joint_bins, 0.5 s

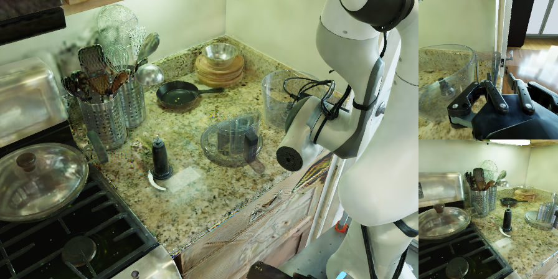R joints -12 8 -5 -163 -122 111 -4, 338 -300 106, 29 -92 -26, -96 -29 -5, 42. Camera -137 531 797, 60 -45 -66, -60 -80 0

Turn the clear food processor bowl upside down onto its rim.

129 144 129 133 127 120 137 122
